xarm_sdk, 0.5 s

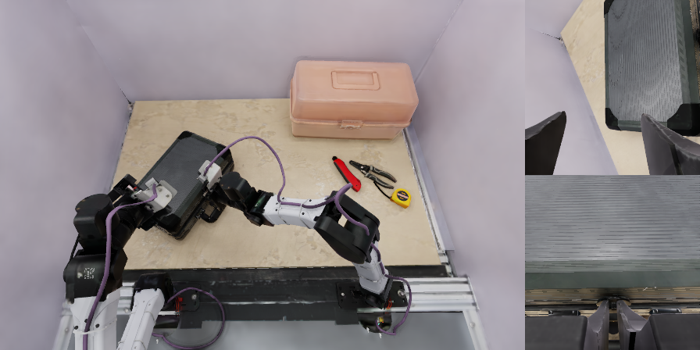R 301 189 101, 47 80 -38, 86 -51 0, 8. L 218 312 277, 88 -13 -45, -42 -66 -63, 72. Camera -83 7 925, 47 0 -88, -1 -100 -1
right.set_servo_cartesian([301.0, 189.3, 101.3, -179.9, -67.7, 59.3])
right.set_gripper_position(76)
left.set_servo_cartesian([217.6, 312.0, 277.5, -125.6, -39.5, -74.1])
left.set_gripper_position(681)

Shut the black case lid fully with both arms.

right.set_servo_cartesian([311.3, 205.4, 160.6, -180.1, -68.9, 59.5])
right.set_gripper_position(0)
left.set_servo_cartesian([217.6, 312.0, 277.2, -125.7, -39.5, -74.1])
left.set_gripper_position(674)
